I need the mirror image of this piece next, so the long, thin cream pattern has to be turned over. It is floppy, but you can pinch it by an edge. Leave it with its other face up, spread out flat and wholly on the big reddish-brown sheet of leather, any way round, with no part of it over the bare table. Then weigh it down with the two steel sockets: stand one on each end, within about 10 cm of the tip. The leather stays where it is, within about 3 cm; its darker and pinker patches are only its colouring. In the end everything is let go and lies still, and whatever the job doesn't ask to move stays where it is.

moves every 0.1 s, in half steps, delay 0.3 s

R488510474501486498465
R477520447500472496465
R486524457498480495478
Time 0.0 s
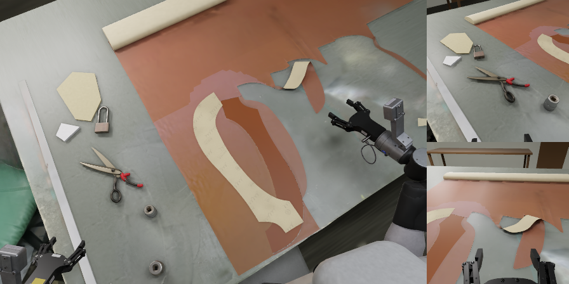C566 R598703372443526578581501559071e631731253 L410706274512561579599499485070e463685171

R486524457498480495495
R476524442500470496500
R487522459498480495500
R487524459498480495500e547482477
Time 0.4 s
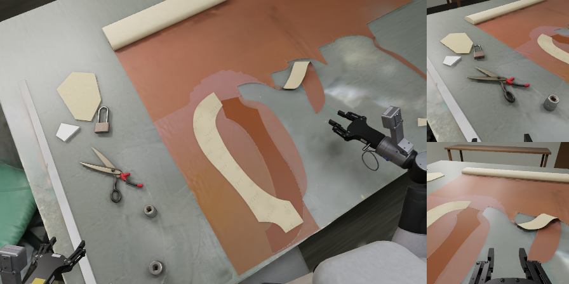C566 R593706362430527566569499572037e636729250 L410706274512561579599499485070e463685171

R476524442500470496500e560474475
R485528454496478494500
R485528454496478494500
R476526442500472496500
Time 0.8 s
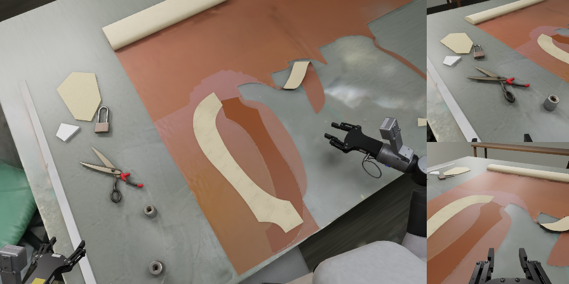C566 R588710352420529552554497584037e643727246 L410706274512561579599499485070e463685171

R484522458499480497500e557466485
R482522455497478497500e567458491
R480536439497470490500
R483526453498478495500
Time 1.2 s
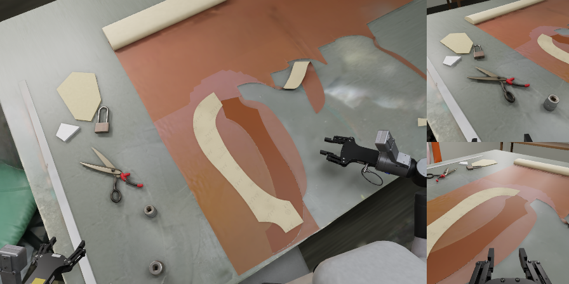C566 R584713343413530539540497591037e651723243 L410706274512561579599499485070e463685171

R482522455497478497500e547464505
R476524442498470495500e560454511
R485528454498476493500
R483524453498476495500
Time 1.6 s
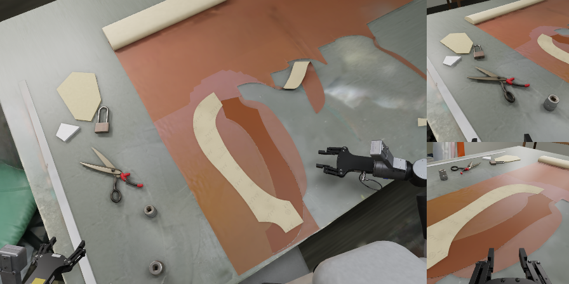C566 R580717332408532523523496597037e660717242 L410706274512561579599499485070e463685171

R477524440498472495500e542460520
R484518456500478496500e547454522
R486526452498476493500
R479528441498470495500
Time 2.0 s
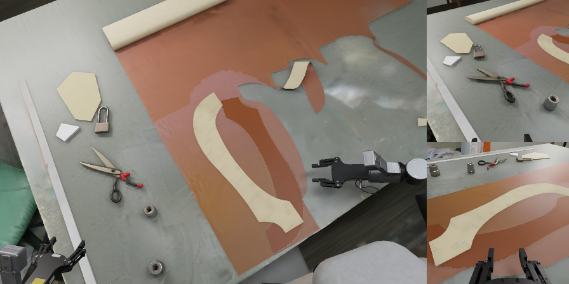C566 R577721323407536507507496600037e666711245 L410706274512561579599499485070e463685171

R482520457499478497500e531462533
R481518459500478496500e536452541
R482528440499470491500
R485520454500476496500
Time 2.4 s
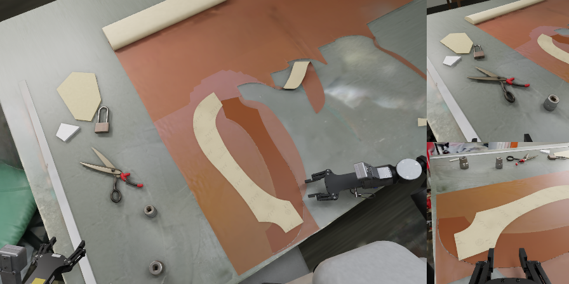C566 R572725312408538490488497599037e673704251 L410706274512561579599499485070e463685171

R483516460501478498500e516466544
R482518455500476496500e519460554
R487522455500476494500
R491510478501488498500
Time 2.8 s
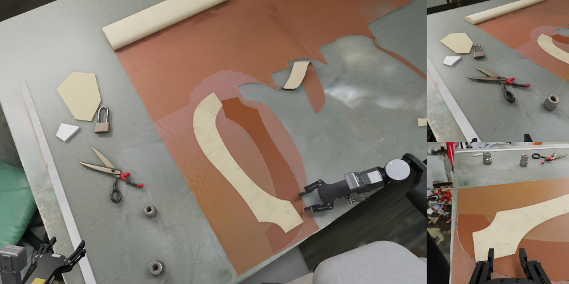C566 R568729302412540474470498595037e677699258 L410706274512561579599499485070e463685171

R492506482501490498500e506478530
R491508478501488498500e506474536
R495510479501488498500
R493508485501490498500
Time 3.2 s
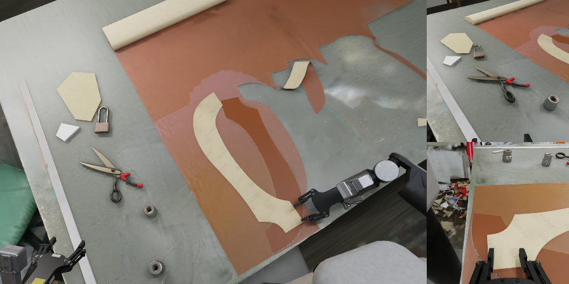C566 R566732295417542464459499591037e678695265 L410706274512561579599499485070e463685171

R494506487501492498500
R495504490500494500500e502484524
R495504490500494500500e504478525
R499506491501494496500
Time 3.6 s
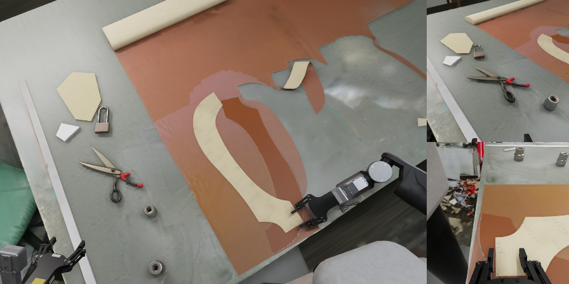C566 R565734292420543458453499588037e679693269 L410706274512561579599499485070e463685171

R495504490501494498500
R496502492
Re500490511
Re503486510
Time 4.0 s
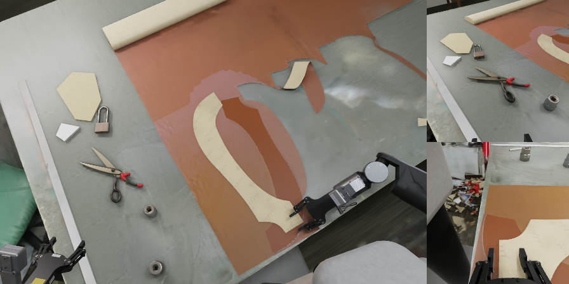C566 R564735289423544454449500586037e679691273 L410706274512561579599499485070e463685171

hold
hold
hold
R500506500
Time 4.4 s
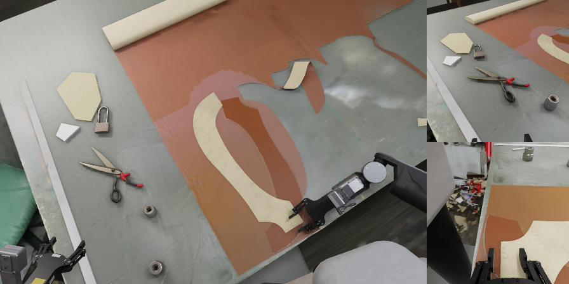C566 R563735289423544454448500586037e678690274 L410706274512561579599499485070e463685171

R499512502
R499510502
R498510499e502492507
R500512500e503490510
R502514501
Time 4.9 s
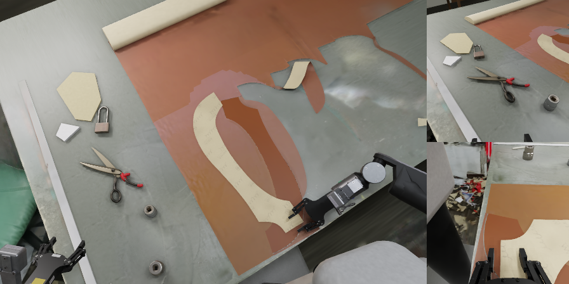C566 R563736289423544454448500586037e678691274 L410706274512561579599499485070e463685171

R501514503
R500516500
R500516500
R500500500
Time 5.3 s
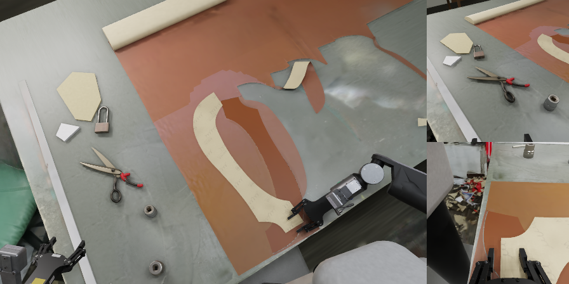C566 R563738289423544454448499586037e678690275 L410706274512561579599499485070e463685171

R500500500500500500500
hold
hold
R501502498500500500464
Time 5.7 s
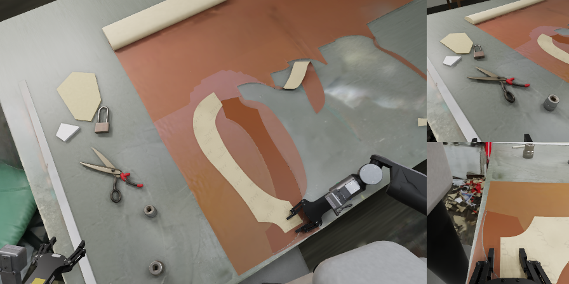C566 R562738289422543454448499586036e678691275 L410706274512561579599499485070e463685171

R501502498500500500464
R501502498500500500477
R500502500500500500492
R500500500500500500492
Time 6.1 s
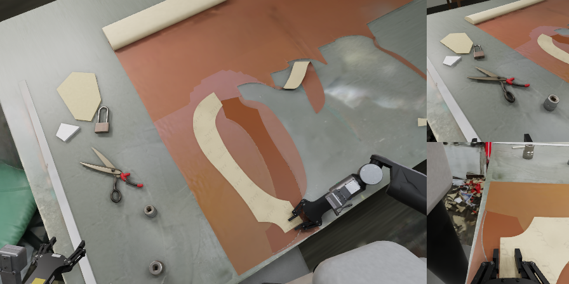C566 R562739289422543454448499586009e678691275 L410706274512561579599499485070e463685171

R500500500500500500492
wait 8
R497456508501494503492
R495412513504488506492
R491388520507486509492
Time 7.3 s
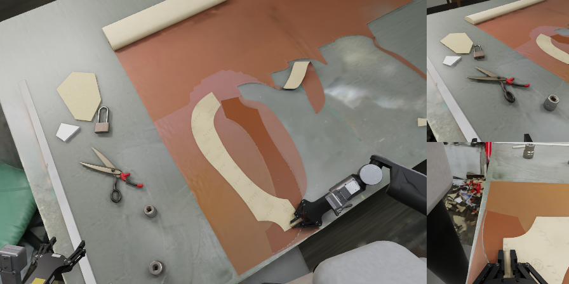C566 R562739289422543454448499586009e677691276 L410706274512561579599499485070e463685171

R491390518507486509492
R491390518509486510492e489482543
R489388517508486512492e485480548
R488390515510488508492
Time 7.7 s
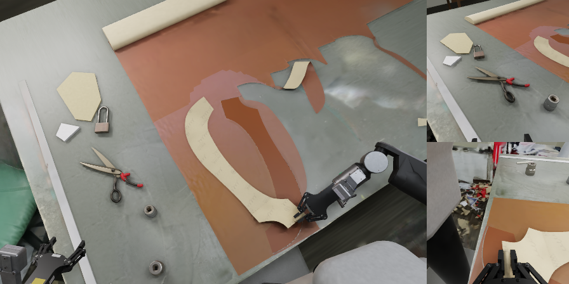C566 R562720291425540447441495580009e676689280 L410706274512561579599499485070e463685171

R484390515508492507492
R479388509509496510492
R476388506511502510492e489470536
R475390499512506509492e495460532
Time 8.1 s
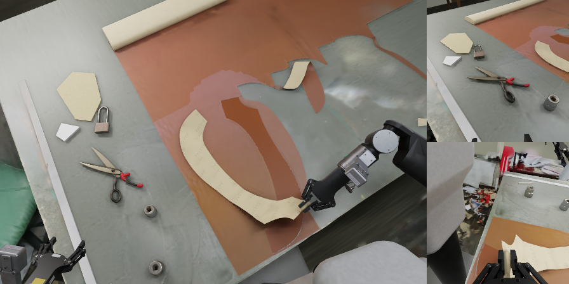C566 R560698294428538443435489575009e673686288 L410706274512561579599499485070e463685171

R475394497513510505492
R472392494515510506492
R469390491514512507492
R469390491514512509492
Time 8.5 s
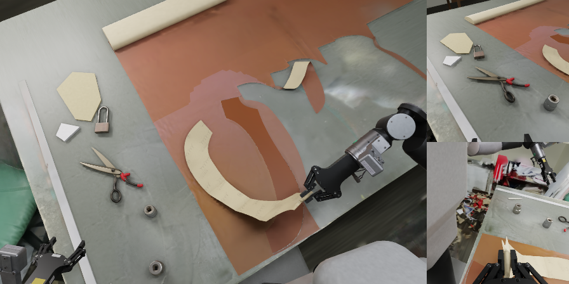C566 R554676295423537448439482577009e670683295 L410706274512561579599499485070e463685171

R472390490516510510492e462468550
R474388484518510509492e457458552
R479390482521510508492
R484388475526506510492
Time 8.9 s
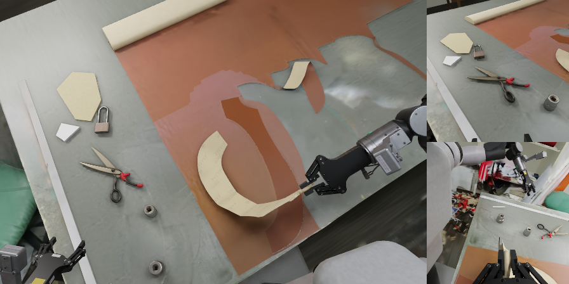C566 R548655294417537459448473581009e663679304 L410706274512561579599499485070e463685171

R486388469532504512492
R492390463536504513492
R496394458536504511492
R498396459538504512492e482398508
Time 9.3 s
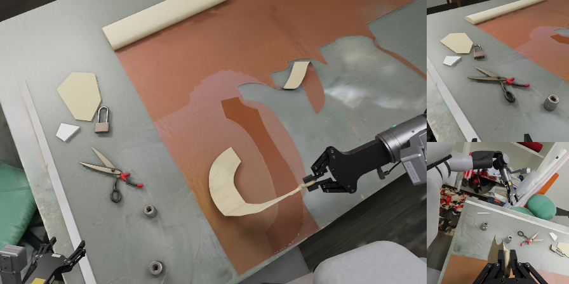C566 R544634290412539471455457578009e655668313 L410706274512561579599499485070e463685171

R499396457538502512492e489394496
R500396460539504510492
R499398457539504510492
R498438470523500506492
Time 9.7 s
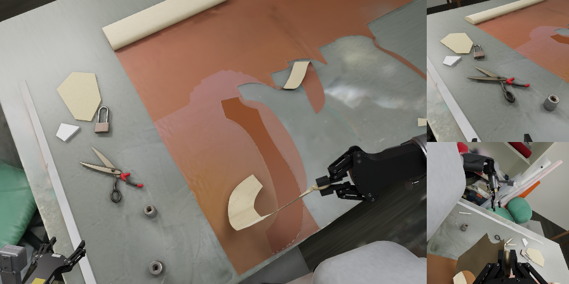C566 R543613283409537483461436566009e649651316 L410706274512561579599499485070e463685171

R502478484508498503492
Re508496495
Re508496495
hold
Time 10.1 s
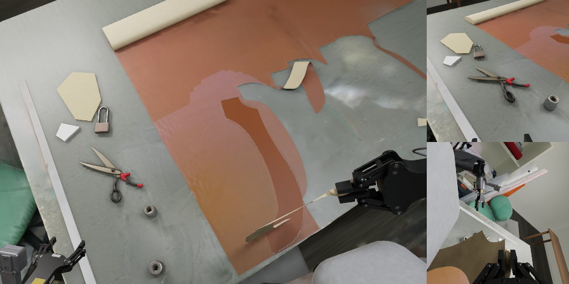C566 R543601277407535490465424554009e646638314 L410706274512561579599499485070e463685171

hold
hold
hold
hold
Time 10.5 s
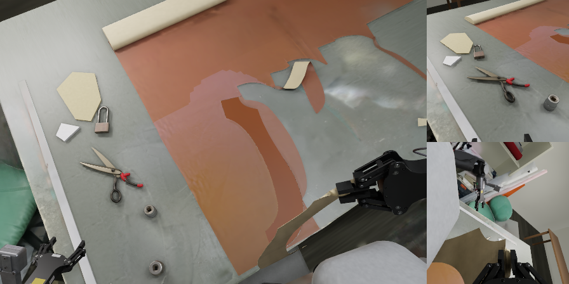C566 R543600277407535490465424554009e647637314 L410706274512561579599499485070e463685171

hold
hold
hold
hold
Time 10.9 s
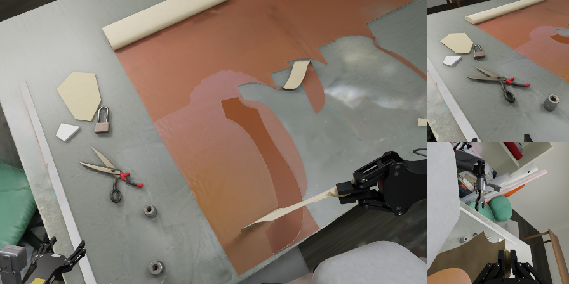C566 R543600277407535490465424554009e647637314 L410706274512561579599499485070e463685171

hold
hold
hold
hold
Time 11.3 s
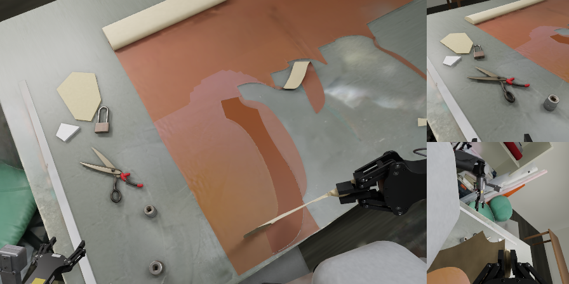C566 R543600277407535490465424554009e647637314 L410706274512561579599499485070e463685171

hold
hold
hold
hold
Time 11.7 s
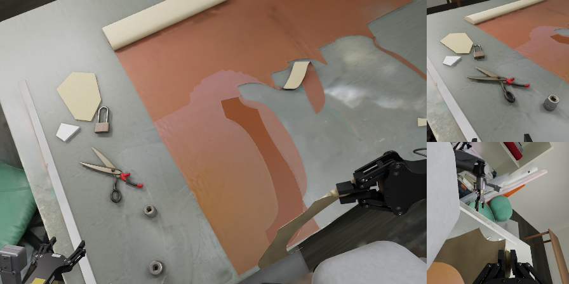C566 R543600277407535490465424554009e647637314 L410706274512561579599499485070e463685171

hold
hold
hold
hold
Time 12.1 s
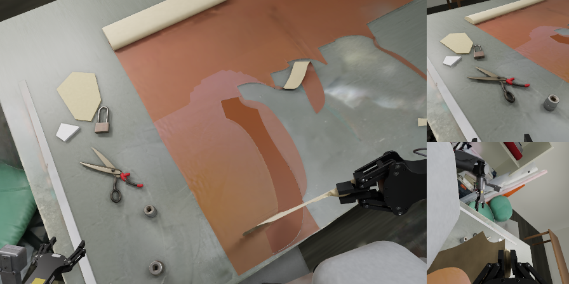C566 R543600277407535490465424554009e647637314 L410706274512561579599499485070e463685171

hold
hold
hold
hold
